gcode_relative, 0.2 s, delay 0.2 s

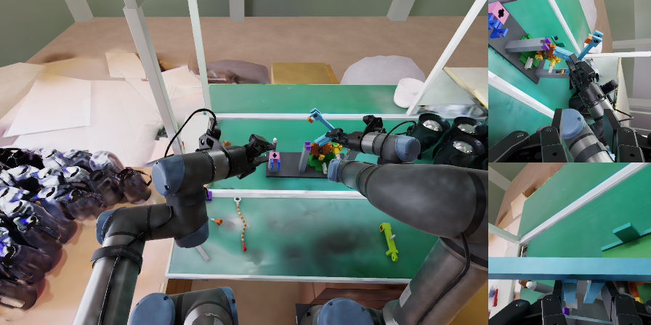R 640 -329 227, 72 46 -53, -1 -75 -66, 37. L 381 -49 409, 59 -70 -40, 20 -36 91, 40. Camera -85 -1 914, 65 2 -76, 3 -100 -1

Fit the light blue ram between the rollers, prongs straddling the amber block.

T1 G91 G1 X-0.1 Y-4.0 Z-5.1 A-1.4 B0.2 C0.0 S0.0
